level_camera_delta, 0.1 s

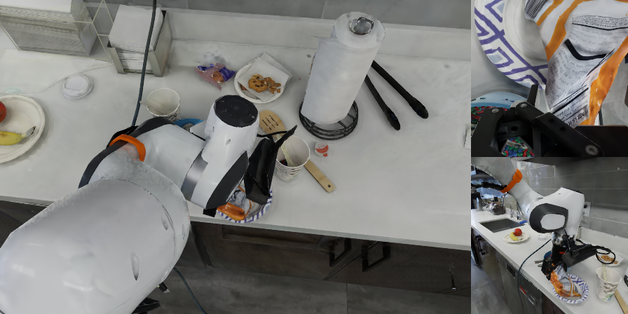R -52 798 314, -14 99 0, -25 -4 -97, 88. Camera 873, -1 89 46, 100 1 0

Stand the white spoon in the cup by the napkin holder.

R505471501500500500501
